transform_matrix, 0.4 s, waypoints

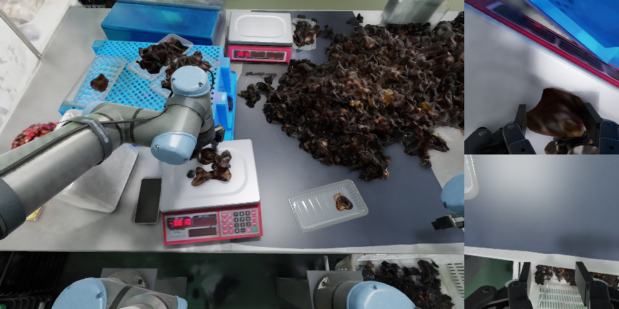R 194 -571 144, 0 0 -100, 16 -99 0, 45. L 411 88 123, 0 0 -100, 58 -81 0, 58. Camera 75 2 759, 46 0 -89, 1 -100 0
right matrix: 0.987 0.159 -0.005 0.194 0.159 -0.987 0.000 -0.571 -0.005 -0.001 -1.000 0.144; gripper: 0.045
left matrix: 0.813 0.583 0.001 0.411 0.583 -0.813 0.001 0.088 0.002 0.000 -1.000 0.123; gripper: 0.058

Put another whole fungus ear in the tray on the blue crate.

right matrix: 0.987 0.160 -0.001 0.282 0.160 -0.987 0.001 -0.476 -0.001 -0.001 -1.000 0.175
left matrix: 0.812 0.583 0.000 0.410 0.583 -0.812 0.001 0.088 0.000 -0.001 -1.000 0.121; gripper: 0.004
